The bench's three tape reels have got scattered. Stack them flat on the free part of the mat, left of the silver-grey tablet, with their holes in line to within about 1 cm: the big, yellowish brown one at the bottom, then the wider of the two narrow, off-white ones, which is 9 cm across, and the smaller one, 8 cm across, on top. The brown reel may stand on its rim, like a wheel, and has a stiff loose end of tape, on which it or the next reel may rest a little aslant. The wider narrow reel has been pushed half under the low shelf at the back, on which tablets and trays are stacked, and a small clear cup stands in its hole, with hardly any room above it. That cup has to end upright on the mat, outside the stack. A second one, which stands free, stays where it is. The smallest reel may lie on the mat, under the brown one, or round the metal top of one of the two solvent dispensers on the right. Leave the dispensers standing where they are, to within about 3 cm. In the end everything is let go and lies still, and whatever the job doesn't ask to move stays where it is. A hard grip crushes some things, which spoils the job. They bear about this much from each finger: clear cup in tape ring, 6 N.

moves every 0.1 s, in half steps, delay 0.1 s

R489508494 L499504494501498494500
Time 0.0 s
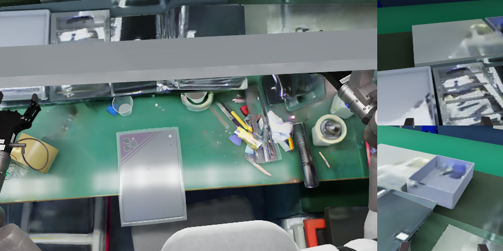C573 R564705359454526585588501548070e601722230 L401706327507527596600502492071e436732207

R480516486 L496506489502494488500
R455532471498498500500 L492512476504488476500
R436546460 L488518465506484467500
R417558446496498499500 L484524456508480459500
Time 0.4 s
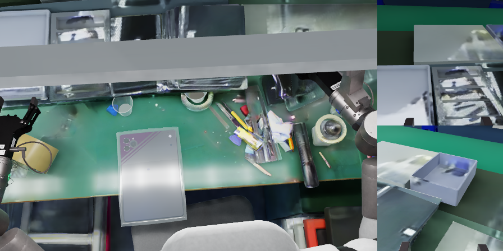C573 R560708357454526585588501547070e599723227 L401707325506525597600493496071e441733206

R409566440494498499500 L482526452508478455500e576498484
R404566437494496499500 L482528452507478452500e570494483
R404568437 L483534450505478452500
R404568437496498499500 L483530450509478453500
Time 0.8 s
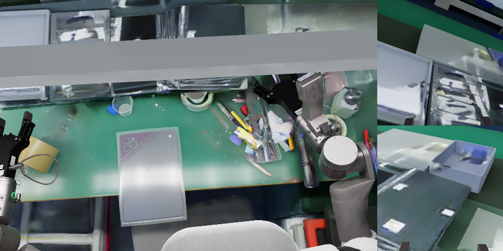C573 R541722345455529584588499547070e593723214 L397712315498518598590457510071e457732203

R404568435494498499500 L481528450509476453500e533482441
R405574444494496501500 L481536448504478454500
R409584453494496501500 L487540449502480456500
R427596474494498499500 L485536450504480456500e511468421
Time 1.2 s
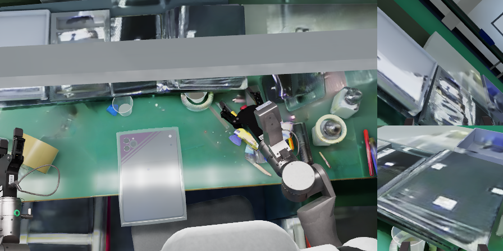C573 R525733335455531584588499548070e588721207 L395717307489513599570431517071e466729196

R441600491 L489538451504480456500e508464422
R458586504 L492544454504480454500
R468572506496500499500 L496548457506482454500
R480548508 L494556456508482455500e507460440
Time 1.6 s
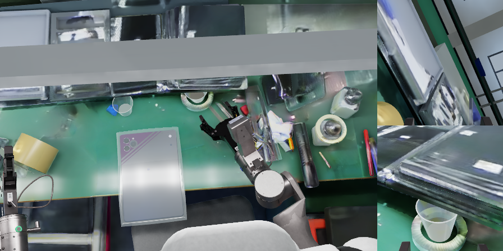C573 R512754333454533582587499549070e582724208 L391723296477512597536409520071e469722181

R487530506 L494564456509482453500e503458442
R493514503 L499570459508484455500
R496506501e510502510 L501568464510484459500
R498500500e513500508 L501558472509486465500e500476469
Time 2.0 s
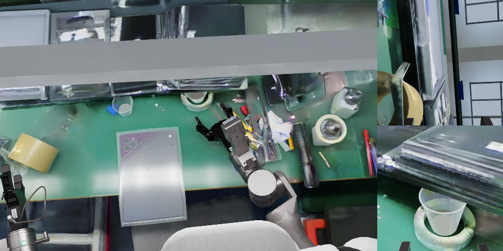C573 R510759334455534582588500548070e580725210 L390734288469513594502401514071e470716172

L502550476507488471500e491478472
L503532484504494480500
L504524491502496488500
L501510496
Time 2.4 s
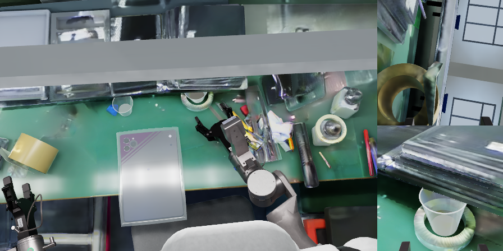C573 R510759334455534582587500548070e581725211 L390742284464514592483402509071e470712168

L502506498e483490483
Le481490482
L504502501
hold
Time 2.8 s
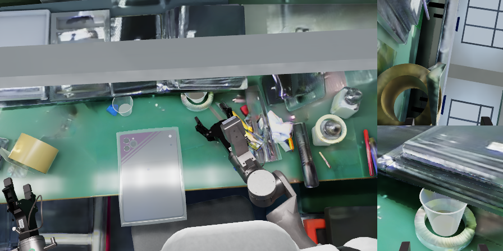C573 R510759334454534582587500549070e581725211 L390743284463514592481402507071e468711166

hold
hold
R494504511 L494508511500502498471
R488510522 L487516524500504498472
R478518543 L482522541500508500482e427518501
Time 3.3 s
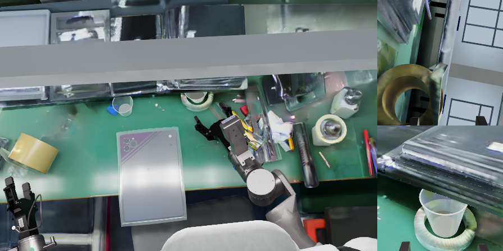C573 R510760334454534582587499549070e581726211 L389744284464514592481402508061e468712167

R471524556 L480524551500508500500e410518502
R472518552 L491520549498506502500
R475512544e489514551 L498512544
R477508538e493512548 L500506543e463512513
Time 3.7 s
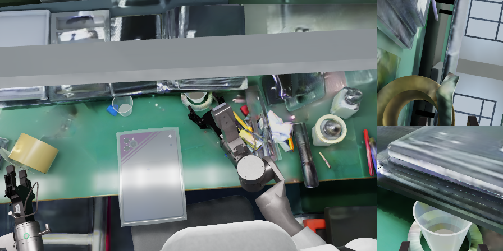C573 R505764343455534582588499548070e576730220 L386749292468515593481402509043e455716168

R479506537 L501504541e457510510
R484504532 L506502536
R485502526 L504502531
R491500515 L501500518
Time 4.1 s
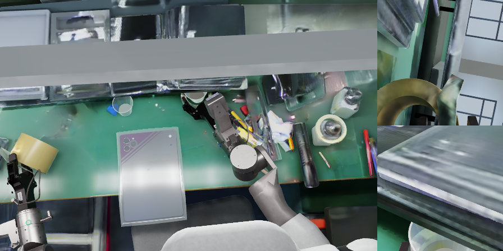C573 R501765351455534582588499548070e574732228 L386750301468515593481402509043e448718171

R495500505e506500511 L501500508e487500502
Re509500508
hold
hold
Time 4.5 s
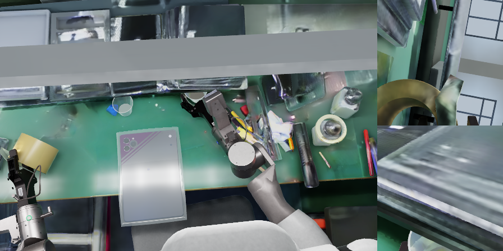C573 R500765352454534582587500548070e574732231 L386749303468515594481402509043e447719172

hold
R500502500498500500485 L500502500500500500460
R500500500498500500485 L500500500500500500460
R500498500500500500490 L500500500500500500472
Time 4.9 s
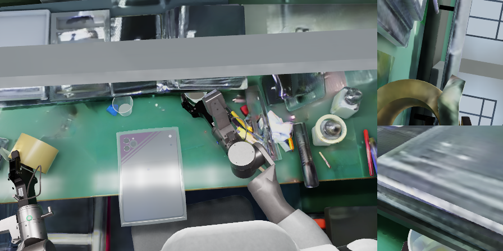C573 R500766352455534582587500549066e574732231 L386750303468515594481402509029e447719172

L500498500500502500477
L500498500500502500477
L500498500500500500477
hold
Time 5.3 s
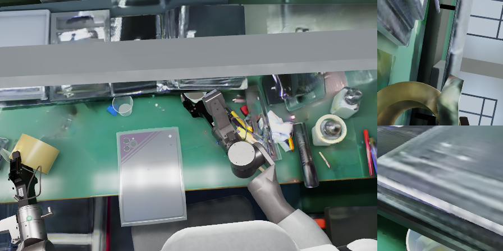C573 R500766352455534582587500549057e574732230 L386750303468515594481402509025e446719172

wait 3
R501498492 L500488500499504506490
R501496486 L500478500498508510490
R504498468 L504460501496516520490
R505500452 L506448501495524528490
R505502442 L516458501491528535490
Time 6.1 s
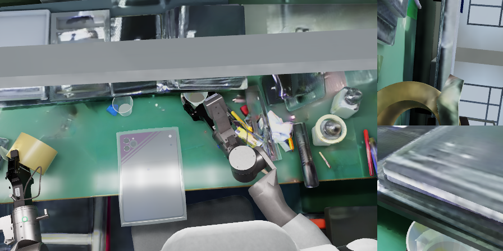C573 R501765348455534582588500548057e575731227 L387745303475514596491401513025e442717170

R505502438e530486459 L525474498491530539490
R506504436e530484459 L539490499491532539490
R504504436 L543496498490534541490
R503498438 L549500499490534541490
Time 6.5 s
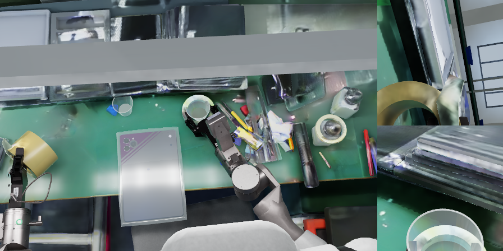C573 R502764336455534582588500548057e580728219 L393740302492516598523404517025e433711166

R505494440 L547500499490534541490
R503468462 L549500499489536539490
R501446482 L549502499488536541490
R515452462502494502500 L547502499490534541490e459474501
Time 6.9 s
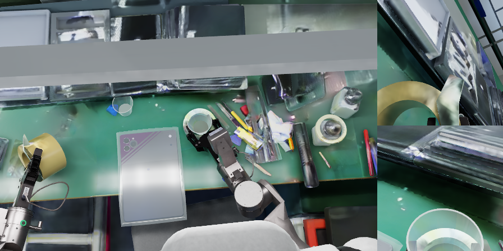C573 R503760327455535582587500549057e585724211 L403740302511524596555417515025e423704164

R527474430502488502500 L549504499491534539490e460476505
R537500409498486498500 L547504499491534539490
R538506405498486498500 L549506499490536541490
R530520424498490498500 L549510499490536541490
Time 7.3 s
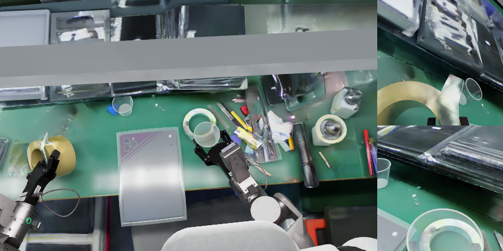C573 R507754316449533579584500554057e594718205 L411741302524535591576435505025e415699164

R521530443496492497500 L551512499490536541490
R512538470 L553516498490536541490
R506548487 L553518498490536541490
R503544496 L552520495491536539490e452476538
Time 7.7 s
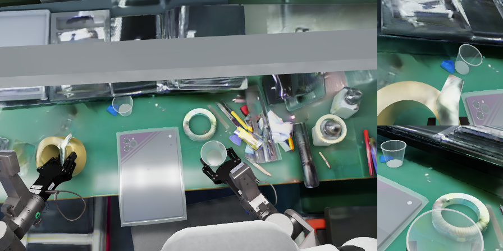C573 R511760304445534576581500559057e601710200 L422745301533552579593465485025e403692170

R500534498 L551520497491536539490e451478544
R498518500 L545516500491532537490
R498508500 L542512502491530535490
L533514500495524528490
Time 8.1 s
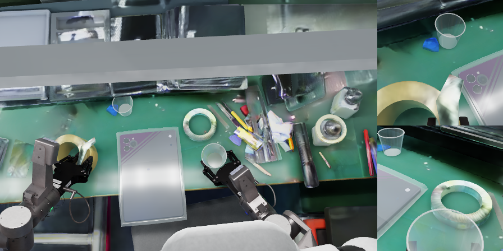C573 R512765304445535576581500559057e600711201 L431749301533567566593490464025e393686178

L522516500496518520490
L512530500498508510490
L508538501
L502540500
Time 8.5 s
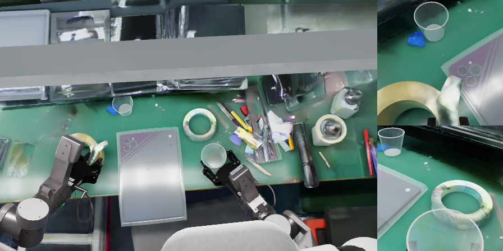C573 R512765304445535576581500559057e600711201 L435754300531572562589499455025e388684186

L500532502
L498516502
L498506502
hold
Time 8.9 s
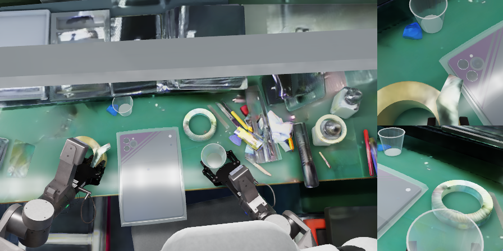C573 R511765304445535576581500559057e600711201 L436759300532573561589499455025e388685187

hold
L498500502
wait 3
R500500500500500500514 L498500502500500500517
R500500500500500500514 L500500500500500500517
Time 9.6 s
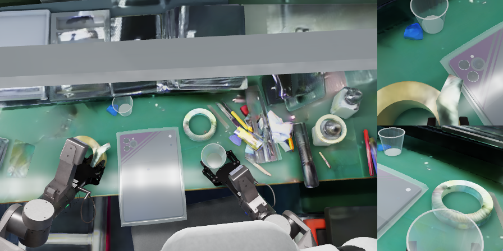C573 R511765304445535576581500559057e600711201 L435759300531573561589500455025e388685187

R500500500500500500509 L500500500500500500513
hold
hold
hold
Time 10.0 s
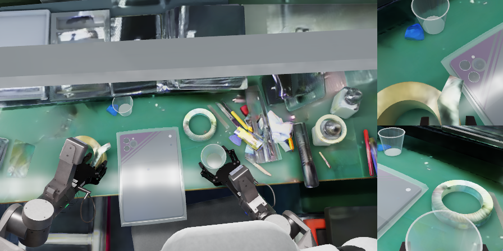C573 R511765304445535576581500559070e601711201 L435759301531572562589500455039e388685187

hold
R510496488 L500486498
R519494473 L498470498
R539488456 L500446498
R553482445 L501432496
R573460469510490490500 L536446513502502498500
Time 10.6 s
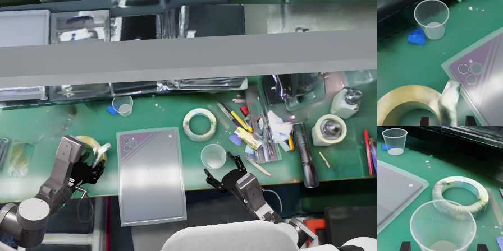C573 R516763298444534576581500559070e606705199 L435751300531573561589499455039e388684187

R586440498522480482500 L568468529504504499500
R596424520527476477500 L600486541504508499500
R598422522527476475500 L614492552504508499500e530618581
R602426523527474475500 L627492558507508495500e562646583
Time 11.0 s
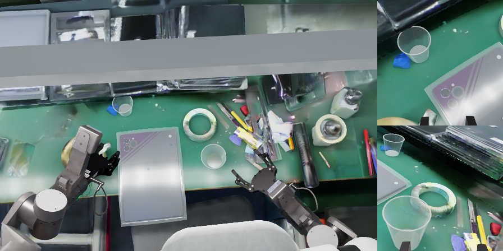C573 R532752298440530574573484566070e620689201 L445747305532572562589500455039e386687194

R606438522527474475500 L633486563509506494500
R614452521529474473500e499438473 L622494555505506495500
R626466521530476471500e480474456 L619494551505506495500
R639472528532482469500 L596496542505504497500
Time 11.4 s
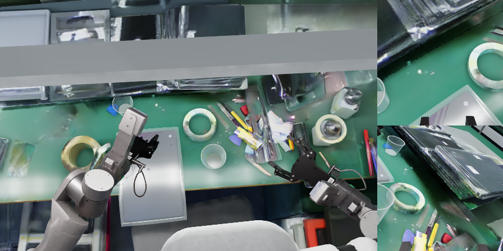C573 R555737303429525565551455573070e627670204 L472746317535569563587500451039e401714211

R637478528532482471500 L579498533503506496500e539528562
R636486525530480471500e495534503 L551500524e516508548
R634490525532478471500e496554511 L534500516
R631500530537484474500 L517500507
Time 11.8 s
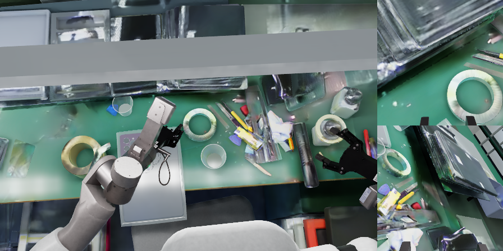C573 R581733306423526558527431567070e627671203 L486746323538567563586500449039e409721223

R620520524537484474500 L506500501
R574512520523492486500 Le479484512
R561524499519482485500e554430606 Le475480516
R571540493522478482500e537470598 L495502503
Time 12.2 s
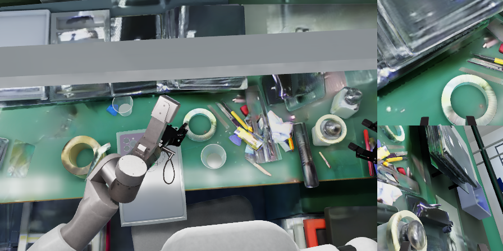C573 R599734311423525559514416553070e630674212 L488746323539567563586499448039e410721225

R564536494519480485500e524496580
R554526496516484489500e515508562
R532514502509492494500e508506536 Le482484509
R511504506 Le482484509
